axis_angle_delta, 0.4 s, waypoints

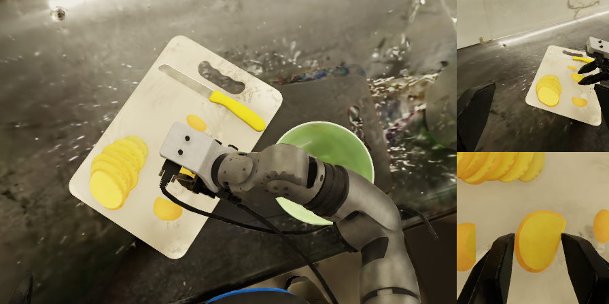R 300 60 32, 36 53 -77, 84 -54 2, 38. L 163 271 235, 87 -39 -30, -39 -92 5, 82. Camera 102 24 842, 25 -3 -97, -13 -99 0

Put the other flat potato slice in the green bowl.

right position: -0.2 0.5 1.6; rotation: 0.89 0.00 0.45 1.8; gripper: 0.0
left position: 0.0 0.0 0.0
